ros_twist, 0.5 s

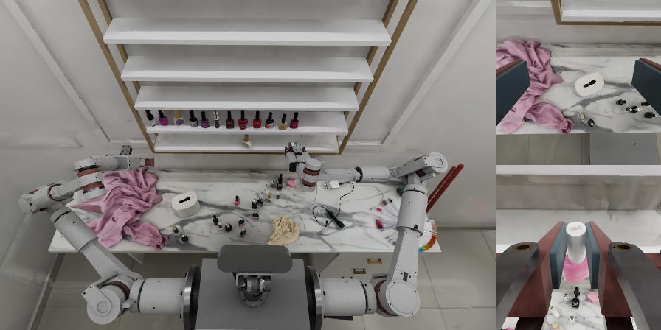R 569 -170 470, 87 0 -50, 0 -100 1, 15. L 425 390 559, 57 -3 -82, 0 -100 3, 78. Camera -114 18 1359, 55 0 -83, 0 -100 1

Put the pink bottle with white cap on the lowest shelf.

right_twist: {linear: {x: 0.044, y: 0.000, z: 0.001}, angular: {x: 0.00, y: 0.00, z: -0.02}}
right_gripper: {position: 0.000}
left_twist: {linear: {x: 0.000, y: 0.000, z: 0.000}, angular: {x: 0.00, y: 0.00, z: 0.00}}
left_gripper: {position: 0.078}
